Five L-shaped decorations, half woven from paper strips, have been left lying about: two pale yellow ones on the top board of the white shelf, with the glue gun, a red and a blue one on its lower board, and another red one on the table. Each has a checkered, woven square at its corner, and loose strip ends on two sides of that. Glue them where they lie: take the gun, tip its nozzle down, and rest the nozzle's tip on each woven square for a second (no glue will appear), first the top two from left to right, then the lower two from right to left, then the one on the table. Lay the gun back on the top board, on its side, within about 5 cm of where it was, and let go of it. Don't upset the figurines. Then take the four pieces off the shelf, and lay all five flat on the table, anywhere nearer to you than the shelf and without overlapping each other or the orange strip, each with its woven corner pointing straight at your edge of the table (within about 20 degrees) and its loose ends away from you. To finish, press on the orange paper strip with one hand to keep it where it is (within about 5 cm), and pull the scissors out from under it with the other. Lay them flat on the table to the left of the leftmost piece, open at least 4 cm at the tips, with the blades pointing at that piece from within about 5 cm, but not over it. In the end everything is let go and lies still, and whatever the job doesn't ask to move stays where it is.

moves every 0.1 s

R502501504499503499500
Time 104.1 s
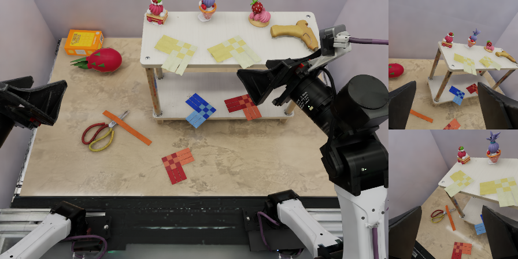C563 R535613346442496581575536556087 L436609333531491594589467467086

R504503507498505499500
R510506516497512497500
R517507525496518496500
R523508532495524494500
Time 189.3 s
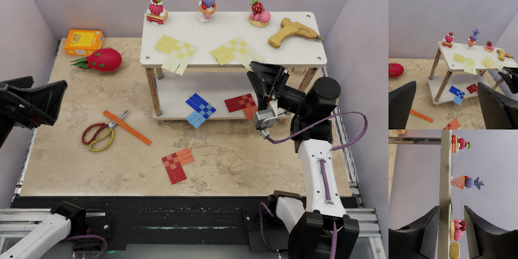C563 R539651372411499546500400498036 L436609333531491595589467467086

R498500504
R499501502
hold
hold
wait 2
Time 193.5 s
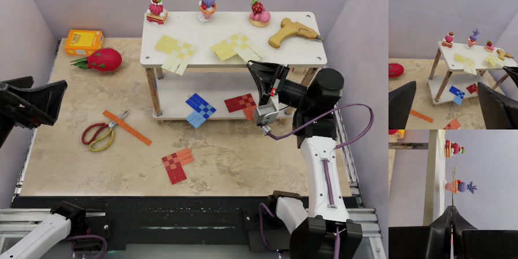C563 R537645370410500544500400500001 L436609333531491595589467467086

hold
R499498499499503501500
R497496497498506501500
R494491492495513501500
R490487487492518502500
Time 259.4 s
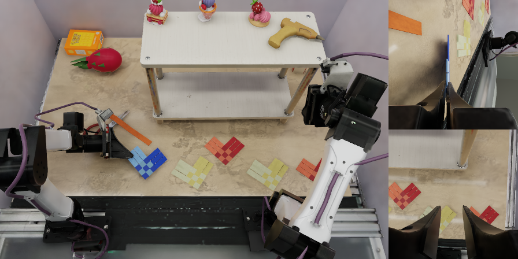C563 R584669354497565576600500504032 L454727344592535518539412471001

L502499497504504494499
L503500497504503495499
L502499497504503495499
L502498497505503496499
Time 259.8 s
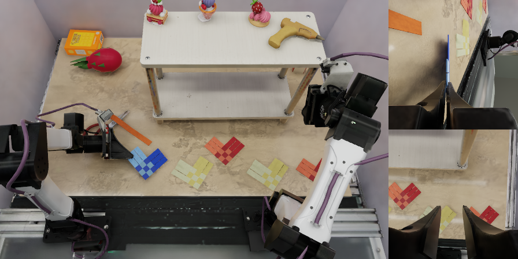C563 R584669354497565576600500504032 L454728344593533517536411471001

L502497497505503497499
L502497497504502497499
L502497497504502497499
L502497497504502497499
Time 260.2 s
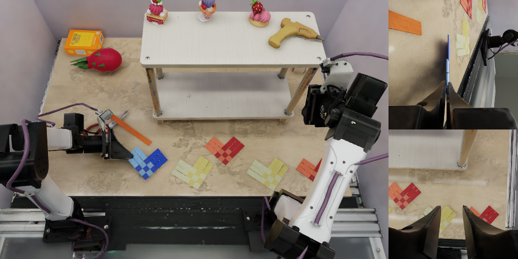C563 R584669354497565576600500504032 L454728344593532516536412470001

L502497497503502497499
L502497497502502497499
L502497497501501497499
L502497497
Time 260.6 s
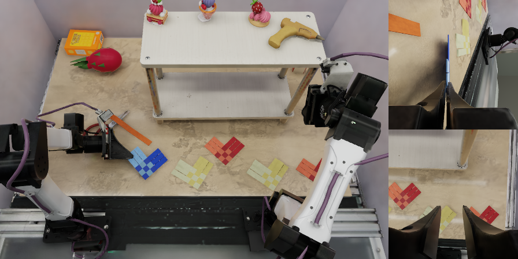C563 R584669354497565576600500504032 L454728344594531516535412466001

L502497497
L502498497
L501498498
hold
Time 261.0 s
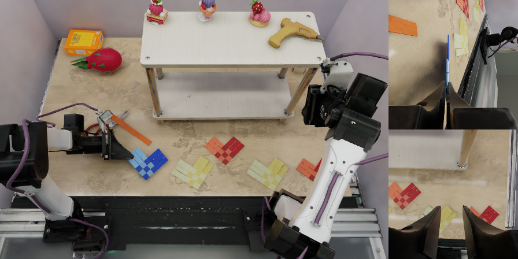C563 R584669354497565576600500504032 L455727344594529516533412466001

hold
hold
hold
R493503501501498500500 L500500500499500501514
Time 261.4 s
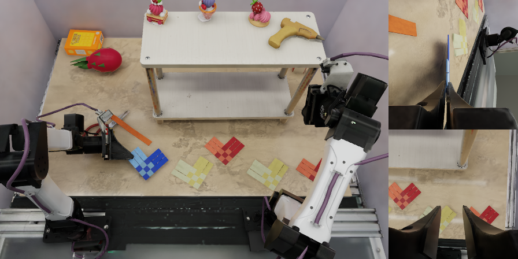C563 R584669354497565576600500504032 L455727343594529516533412466001

R486506502501496500500 L500501500499500501506
R473512504502493501500 L499502501500500501508
R465519506501492501500 L498503501
R467522508501494502500 L498504502
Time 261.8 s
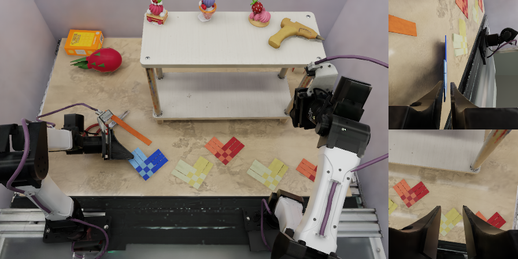C563 R574671354487564576599500516032 L455727343594529516533412467009

R468521510502495502500 L497504503500500501507
R470520511503496502500 L495505505500500501506
R467521512503495502500 L493505507501500501505
R478514511503498501500 L494503508
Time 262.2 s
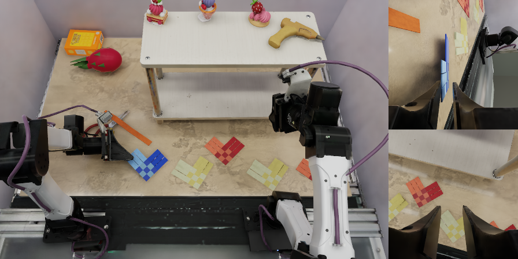C563 R561677355477563574596502528032 L454729343594529516533411470016

R478514512503499501494 L493499511503501501500
R476515513504499501494 L492497512503501501500
R468520512504496502500 L489496514503501501500
R476516509503498502500 L491497511
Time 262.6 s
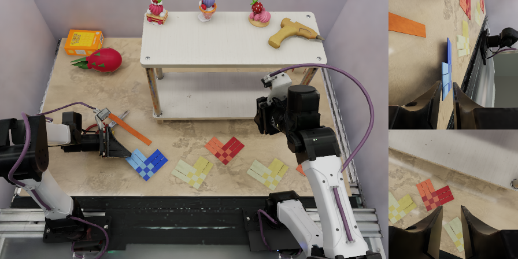C563 R551682356469562573593503537027 L452728346594530516533411469016

R477513511505499502500 L492494507
R474512513506499502500 L492490505502501502500
R465517513506496502500 L490486506503501502500
R474514510504498501500 L491488506503501502500
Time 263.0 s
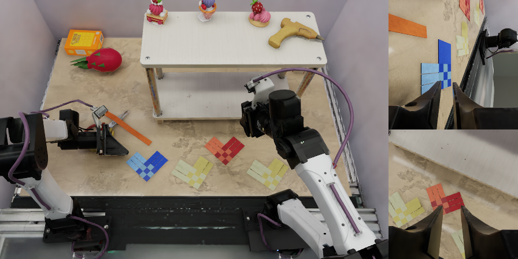C563 R541687357462559572590503544027 L450726347594530516534411469016

R475514513504499501492 L489490504505501506500
R473514514505499502492 L486492502507501509500
R465519513505497502494 L482493501508501513500
R473517510504498501500 L484495503508501512500
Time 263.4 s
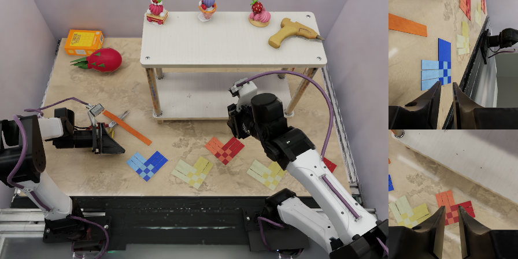C563 R531691358457557570586503551020 L447724347593533518537413467016

R473515512505499502495 L484498504508502515500
R471513513506499502495 L483502504508503517500
R463517512506497502500 L480503505509504520500
R471515509504498502500 L482502506509503517500
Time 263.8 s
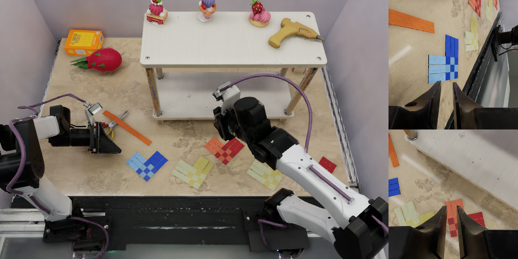C563 R521696359452555568582502557015 L444724348589541518545419462016

R472514510504499502500 L483502507508504518505
R470512512506499503500 L483502508507505519505
R462516512506498503500 L482502510507506522500
R471516508504498502500 L484500510507505518500
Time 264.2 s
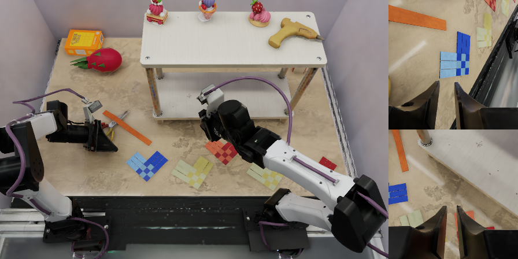C563 R510700360447553566578501562015 L440725350584552518554428457020

R472515509505499502493 L486500509507506519500
R470512510506499504493 L487500508506507519500
R462515510506497504495 L486500511506508522500
R471515506504498503500 L488498510506506518500
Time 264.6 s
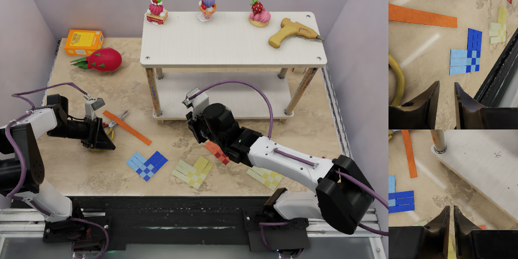C563 R500705361442551564575501567007 L438725352577561516561436453020

R472514507505498503500 L487498510505506519500
R469511508506498504500 L486499510505507520500
R461515509507497504500 L485498513505508522500
R471513507505498502500 L487497511505507518500
